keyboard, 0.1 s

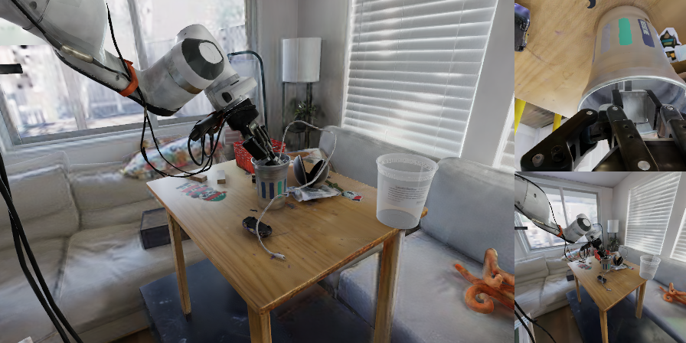R 29 255 669, 51 85 -12, 22 1 98, 27. Camera 367, -1 38 93, 100 3 0

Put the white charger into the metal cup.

> x27
